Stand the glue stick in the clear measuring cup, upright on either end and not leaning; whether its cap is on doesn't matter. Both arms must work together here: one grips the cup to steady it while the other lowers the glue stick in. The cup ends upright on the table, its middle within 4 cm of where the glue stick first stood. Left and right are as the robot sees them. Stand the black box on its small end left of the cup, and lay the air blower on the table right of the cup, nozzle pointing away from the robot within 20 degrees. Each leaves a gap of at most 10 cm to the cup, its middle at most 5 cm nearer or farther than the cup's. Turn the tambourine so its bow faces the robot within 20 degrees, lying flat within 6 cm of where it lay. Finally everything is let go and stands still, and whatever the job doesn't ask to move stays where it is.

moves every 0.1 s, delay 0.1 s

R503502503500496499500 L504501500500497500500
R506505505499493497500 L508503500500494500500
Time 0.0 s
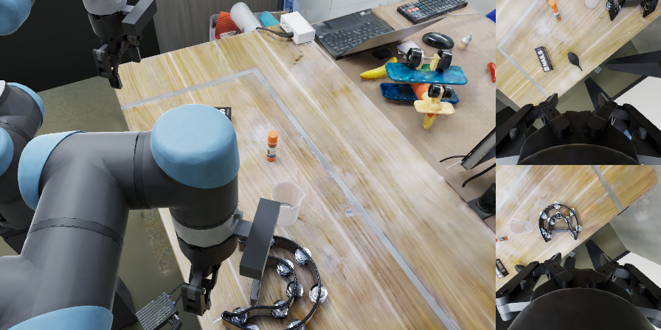C552 R485643307499600498473498404085 L432643421500600500474500404085

R514512513499483493500 L520507501500485500500
R520519519499474490500 L530511502500477500500
R530528529500462485500 L546516502500464500495
R537535537501452481500 L558520503500454500495
R542541543504445478500 L569524503500446500492
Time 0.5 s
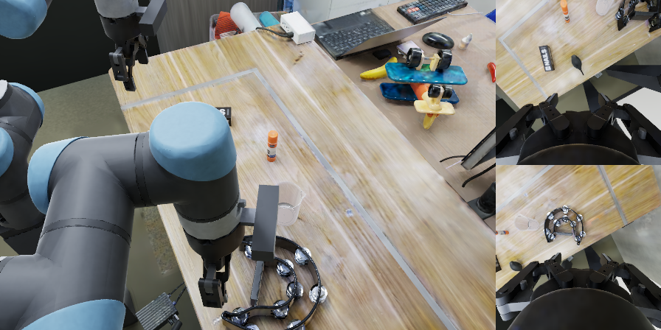C552 R490646311508600498493499400085 L439645421500600500491500400085

R545544547506441476500 L575527504500441500490
R546545549509439476500 L579528504500438500492
R546546550512438476500 L581529505500437500493
R546545550515437478500 L582529505500436501492
R545545550518437479500 L583530505500436501495
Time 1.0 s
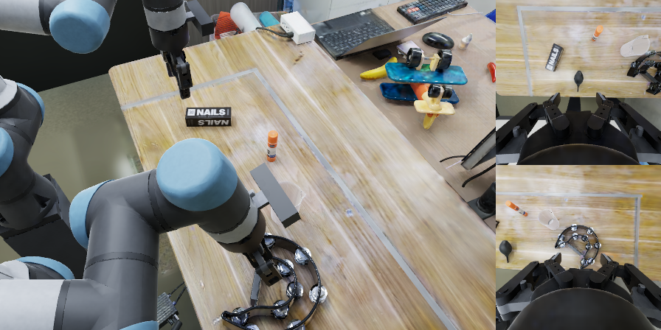C552 R505658325528594518551501414085 L461652422500600500549500413074

R545545550520437482500 L583530505500436501493
R544545550523438484500 L583530505500435500494
R544545550525438488500 L583531505500435500493
R544545549526438491500 L583531505500435500494
R543545549528439494500 L581532505500436500493
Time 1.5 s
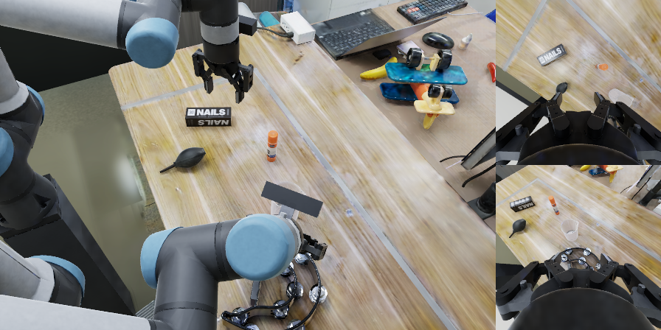C552 R518671341519582554594502465085 L486661423500600500593500463067

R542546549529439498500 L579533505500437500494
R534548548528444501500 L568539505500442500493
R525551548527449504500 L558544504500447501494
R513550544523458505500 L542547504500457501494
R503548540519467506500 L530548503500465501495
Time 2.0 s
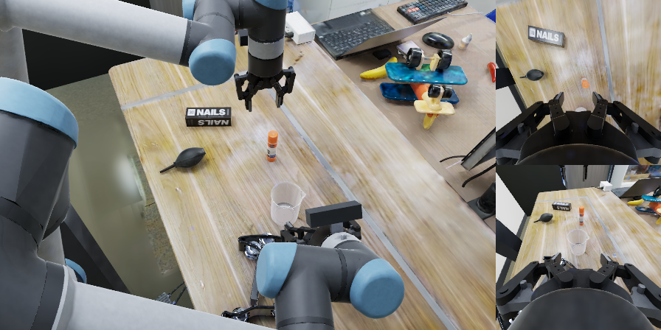C552 R530687357475561575595501531085 L510672425500600500596500529058

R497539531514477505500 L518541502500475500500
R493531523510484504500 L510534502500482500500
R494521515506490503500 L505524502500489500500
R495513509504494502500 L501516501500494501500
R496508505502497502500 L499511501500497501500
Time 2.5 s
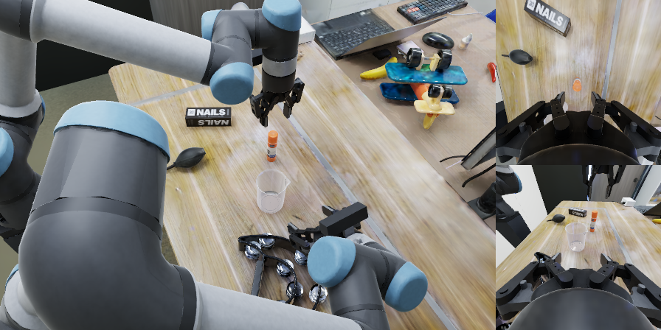C552 R530696364458551575587500549085 L515681425501600500587499548056

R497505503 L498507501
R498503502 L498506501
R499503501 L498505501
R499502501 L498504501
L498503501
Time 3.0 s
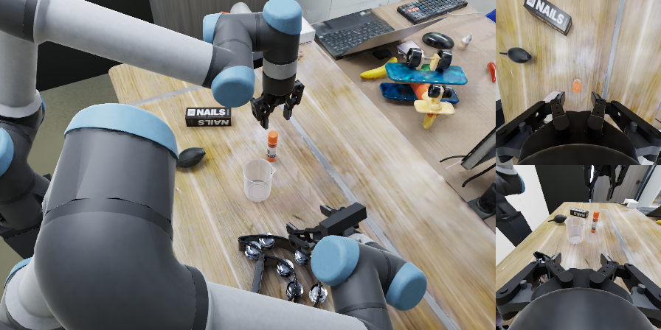C552 R529697365456550575586500550085 L515683425500600500587500550056

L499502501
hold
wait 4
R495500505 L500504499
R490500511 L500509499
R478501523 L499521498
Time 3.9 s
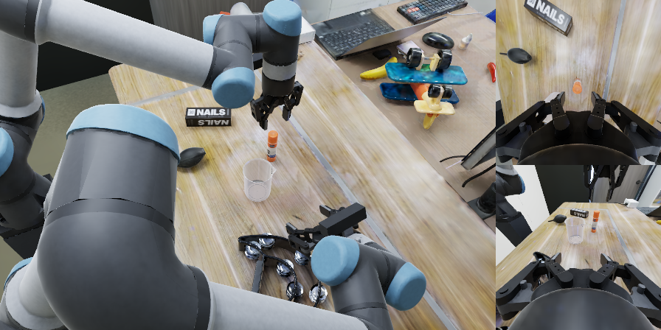C552 R529697365456550575586500551085 L514684425500600500586500550056

R468501534 L499532497
R460501543 L499536497
R455502548 L500537497
R453504551 L500530498
R452506553 L500522498
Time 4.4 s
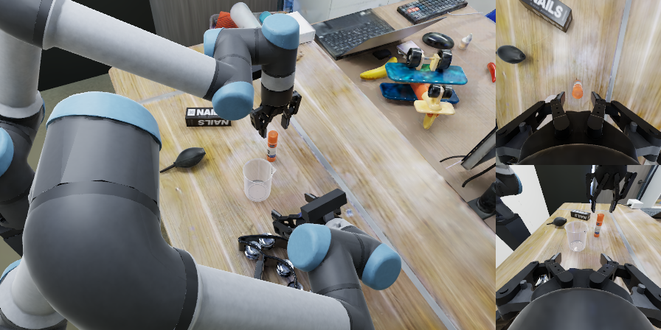C552 R520698375456550575586501551085 L514692425500600500586500550056

R455513553 L500514498
R459520554 L500508498
R464523549 L500505498
R469525545 L500503498
R476521534 L500501498
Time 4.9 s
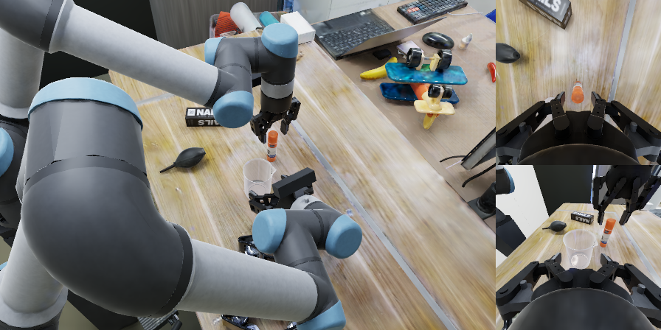C552 R508702391456550575586500550085 L514697425500600500586500550056

R482517525
R488512516 L500500499500500500460
R492508509 L500499500500500500460
R495505504500500500460 L500499500500500500460
R497503502500500500460
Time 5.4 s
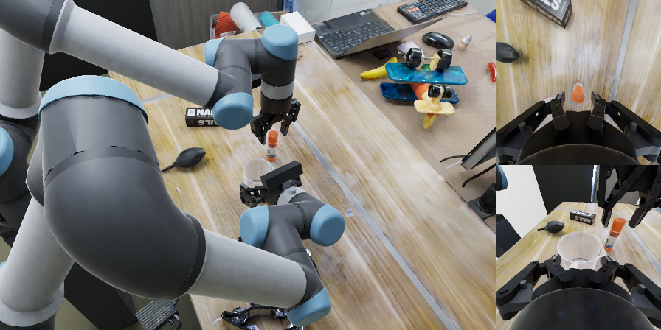C552 R503707399456550575586500551085 L514697425500600500587500550050

R497502500500500500460 L500499500500500500460
R498501500 L500499500500500500469
R499501499500500501460 L500499500500500500476
R499500499500500501460 L500499500500500500476
R500500499500500500460 L500493500500500500476
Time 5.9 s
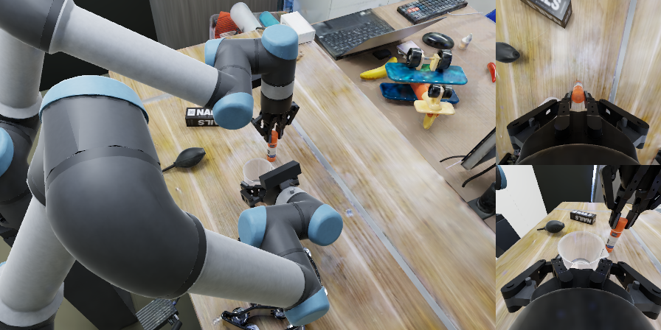C552 R502707399456550575586500550067 L514697425500600500587500550024

R500500499500500500460 L500487500
L500469500
L501452500
L502434500
L502422500
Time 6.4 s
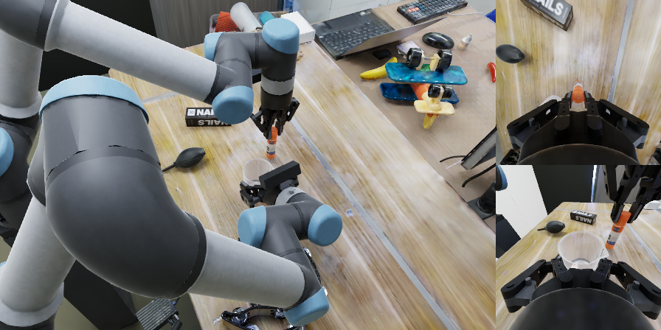C552 R502707399456550575586500550067 L514692424499600500587501550024

L501423500
L501427500
R502495503 L501442500
R504489506 L501455500
R510489523 L501470500
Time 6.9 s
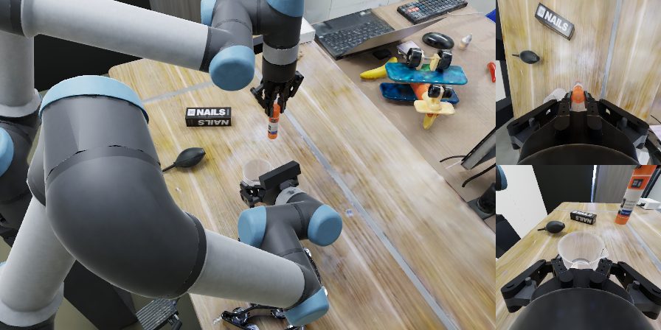C552 R502707399456549575586500550067 L514670424499600500587501550024

R517489539 L501481500
R524491555 L501488500
R528494565 L501492500
R529496568 L501494500
R528498568 L501497500
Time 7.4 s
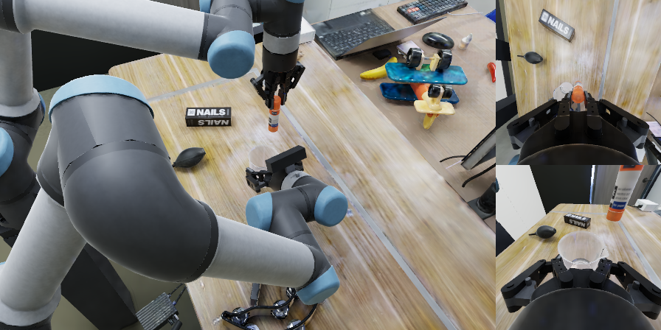C552 R507705413456550575586501550067 L514666424499600500587501550024

R522504553
R517509539
R511508524
R507505514
R505502508
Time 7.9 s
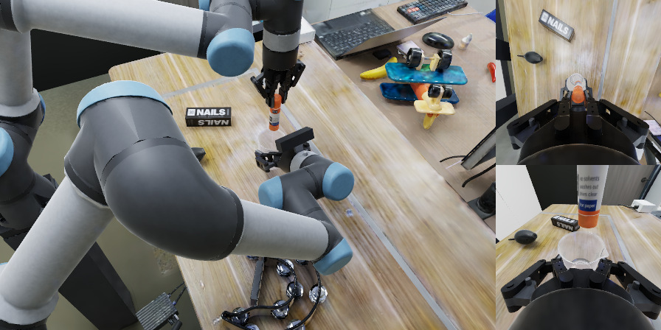C552 R512707425456550575586501550067 L514665424500600500587500550024

R504501504
R503501502
R502501501 L499502500
R502501501 L499502500
R502501501
R502501501
R502501501
R502501500
L500507499
L499514498
L499528497
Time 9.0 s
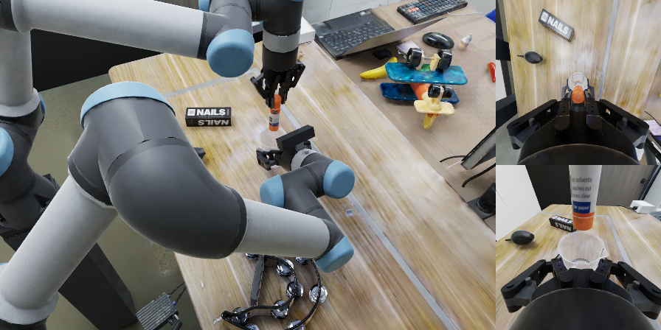C552 R513707427456549575586500550067 L514666424500600500587500550024

L499541497
L499551498
L499558499
L499561499
L500562500
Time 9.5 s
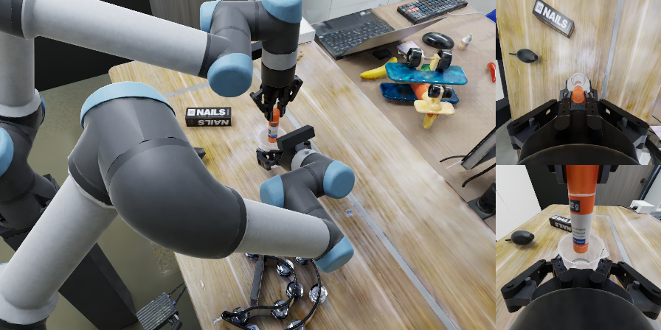C552 R513707427456549575586500550067 L514679424500600500587500550024

L500553500
L500544500
L500533500
L500525500
L500516500
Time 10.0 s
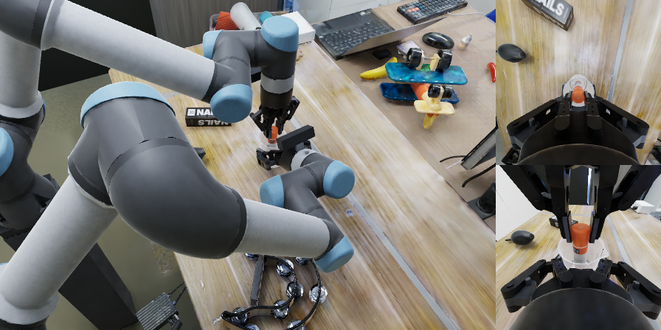C552 R513707427456549575586500550067 L514693424500600500587500550024

L500510500
L500506500
L500503500
hold
hold
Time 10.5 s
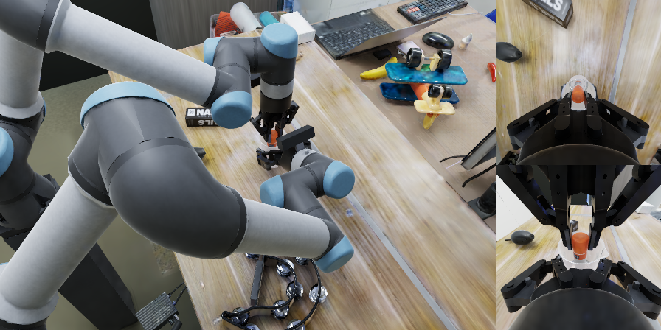C552 R513707427456549575586500550067 L514696424500600500587500550024

hold
hold
L500500500500500500514
L500500500500500500513
L500500500500500500513
L500500500500500500513
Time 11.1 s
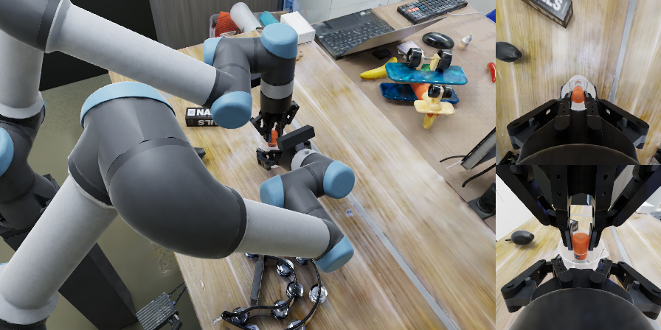C552 R513707427456549575586500550067 L514696424500600500587500550024

R502501500499500500518 L499500500500500500512
R502501500499500500518
R502501500499500500518 L500492500
R502501500499500500518 L500484500
R502501500499500499518 L500467500
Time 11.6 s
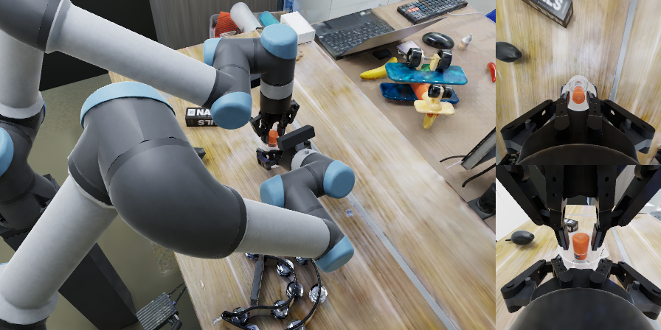C552 R513707427456549575586500550074 L513696424500600500587500550037

L501452501499502499500
R505495495 L498449508496513498500
R507491490 L495450514493524496500
R515481475 L490464524488538496508
R523470461 L487476531485549495508
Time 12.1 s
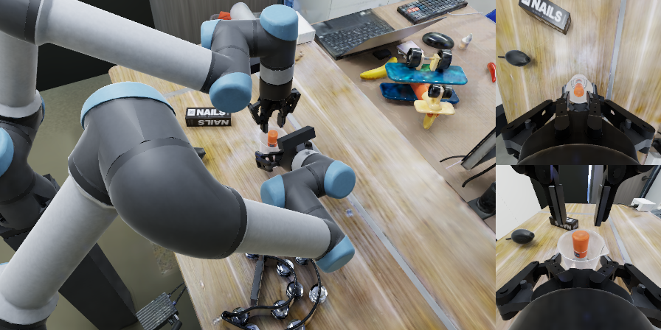C552 R513708425456550574586501550085 L513685425500600497591501542037

R525464446499502498500 L484488536482557496513
R524461435496504497500 L482496539480561497513
R511465422489511494494 L481502540479563500512
R499470413482516491494 L480505541479564503510
R488475405476521489488 L479506542479564506511
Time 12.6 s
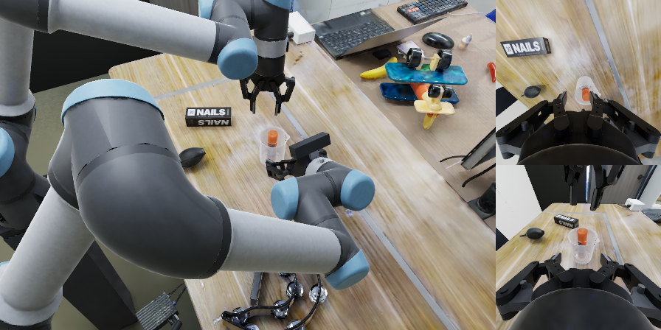C552 R520699410460554574588501547085 L508683435495598480599502485049

R481478400472525488488 L479507542480565509509
R477480397469527489487 L478508543481565512510
R475481395468528490489 L478508543483565514509
R474481394467528492488 L476511544485565517510
R473482393466528494490 L475514544487564519509
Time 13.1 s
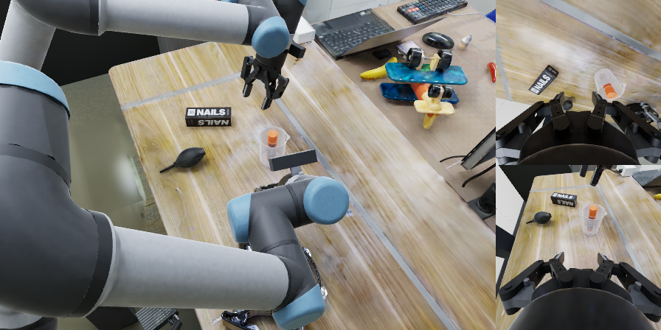C552 R515693380484578561597501524071 L501686447468591473567502426060

R472482393466528496488 L474523542489560521509
R472482393466528498490 L473531540491556523508
R473489401466526500489 L474539530494543521505
R475496409466524501490 L476544522496531520500
R479509428469519502492 L481540514497519515500
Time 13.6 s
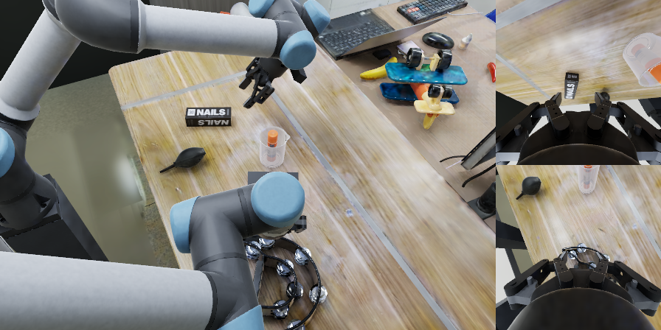C552 R507688349500595531600501496059 L493694459438578493513501401071

R484519446471514503494 L485533508498511511500
R489522465478509503500 L490523504499506507500
R493522479483505502500 L494514502499503504500
R495516489490502502500 L497507501
R497511494494501501500 L498504500
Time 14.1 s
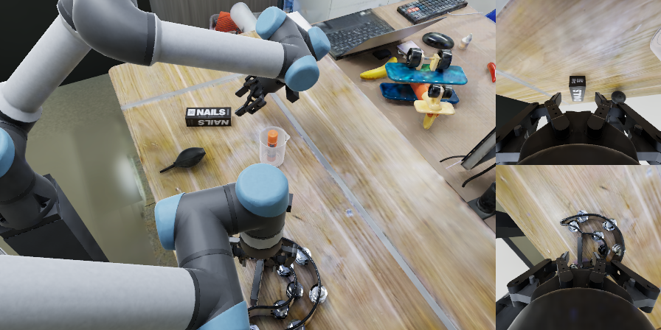C552 R503693333501600504598500481052 L489703461430571500501500400071

R498506498
R499503499
hold
hold
hold
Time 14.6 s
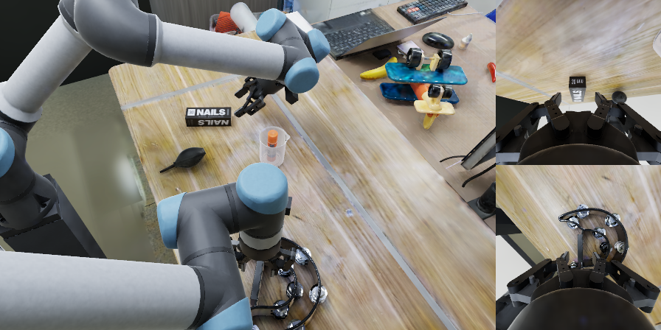C552 R503695332500600500598500481052 L488704461429571500500500400071

hold
R498507500500499500500 L495504501
R498514499500498500500 L490508501
R498530499500496500500 L479519501
R498544498500495500500 L469527502
R498550498500496500500 L465529502
R499551499500497500500 L465530502
R499541499 L472523502
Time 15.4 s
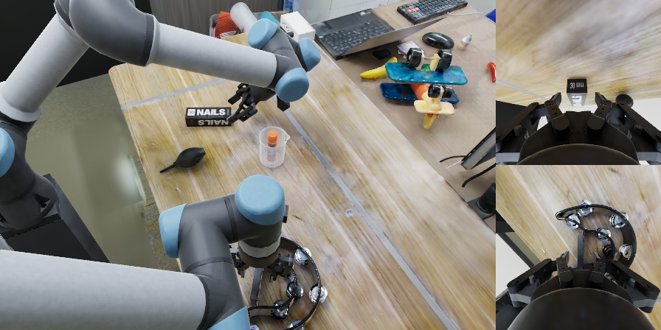C552 R503704332500600500599500484052 L482710461429570500500499400071

R499531499 L479517502
R499520499 L487509502
R499512499 L492503502
R500506499500500500460 L496499502501499499460
R500503499500500500460 L498497502501499499460
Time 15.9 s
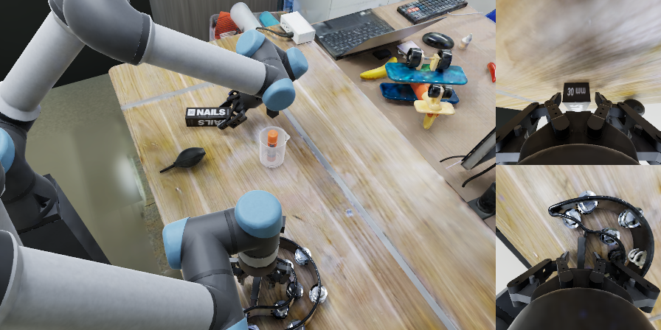C552 R502713332500600500599500485052 L476716461429570500500499400071

R500501499500500500460 L500496502501499499460
L500496502
R500500500500500501460 L501496502500499499460
R500499500500500500474 L501497501500499499460
R500498500500500501483 L500498501500499500460
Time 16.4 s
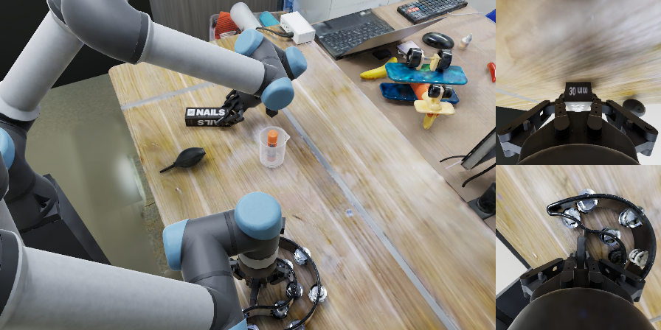C552 R502714332500600500599500485017 L475716461429570500500500400043

R500498500500500500483 L501499500500500500460
R500492500500500500483 L501493500500500500460
R500486500 L501486500
R501481503500509500490 L504470498500498494490
R504476506500518500490 L507457496500497488490
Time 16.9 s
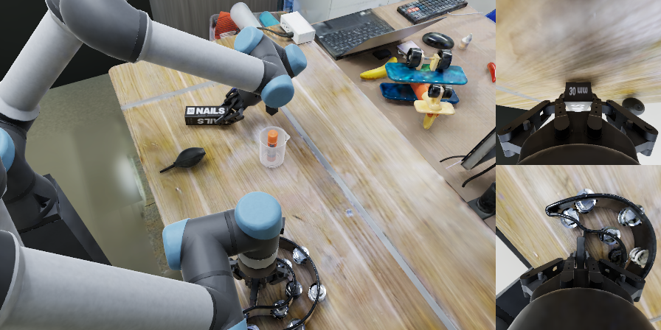C552 R502713332500600500599500485017 L475714462429571499501500400043

R507477510500533500490 L515449492501493474490
R509479514500545499490 L522446488502490461490
R512483516500554499490 L528448485504487450490
R513487517500560499490 L532451483506485443490
R516490516500564499490 L535457483508484440490
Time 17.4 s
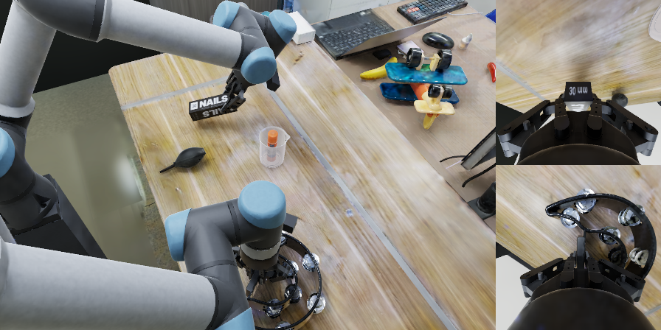C552 R503708334499600500588501452017 L481700459453588496509501400043

R517492515500565499490 L535462482510484438490
R519494513500566499490 L536469483513483438490
R520495511500566499490 L535475482515483438490
R521496508500566499490 L534480482516484440490
R521496506500566499490 L532484482518485442490
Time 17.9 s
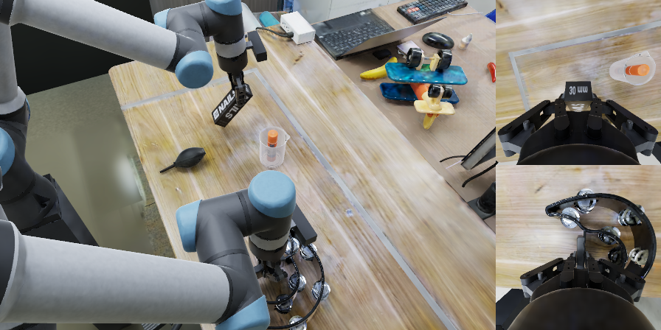C552 R507707338499600500538500408017 L492689455515599506527501404042

R521497503500566499490 L528492484517486449460
R521497500500567499490 L524498485516488454461
R521498497500567499490 L516505488513491466461
R521499494500567499490 L510511491509493476461
R520501492500565499490 L504512493505496487490
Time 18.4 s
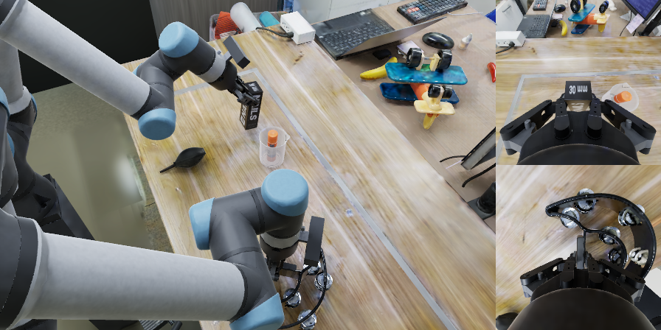C552 R513707338500600500470500405017 L501687451558577526540501409039

R519502491500563499490 L502511495503498493490
R517502491500556499490 L500509496501499497490
R515501491500550499490 L500507497
R512500493500538499490 L500506498
R510499495500529499490 L500505498
